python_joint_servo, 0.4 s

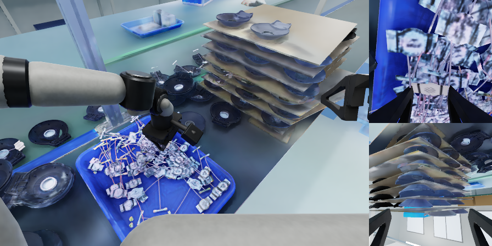R joints 51 72 126 -142 7 -67 -67, 324 -243 262, 77 4 -63, -3 100 4, 89. L joints -75 54 -87 -121 -7 30 -64, 401 115 34, 1 1 -100, -88 48 0, 38. Torso joints 480. Base. Camera 64 60 466, 70 -1 -72, 0 -100 0
right.servo_j([0.892, 1.259, 2.191, -2.480, 0.116, -1.164, -1.173])
right.gripper.move(0.089)
left.servo_j([-1.317, 0.948, -1.515, -2.117, -0.119, 0.530, -1.110])
left.gripper.move(0.038)
torso.move(0.480)
base.move(0.000, 0.000, 0.000)

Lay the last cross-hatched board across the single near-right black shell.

left.servo_j([-1.382, 0.985, -1.481, -2.153, -0.069, 0.517, -1.168])
left.gripper.move(0.033)
base.move(0.000, 0.000, 0.001)
